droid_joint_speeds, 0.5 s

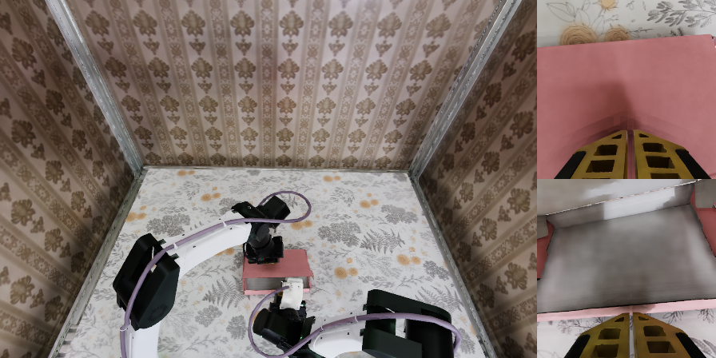R joints 72 103 36 10 47 61, 220 -26 22, 81 12 -57, 3 -98 -17, 0. L joints -42 112 89 -55 7 -44, 295 9 93, 6 -23 -97, 2 -97 23, 0. Camera -81 7 856, 67 2 -74, 3 -100 0

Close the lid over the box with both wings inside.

[0.00, 0.00, 0.00, 0.00, 0.00, 0.00, 1.00, 0.00, -0.01, -0.04, 0.04, 0.02, -0.01, 1.00]
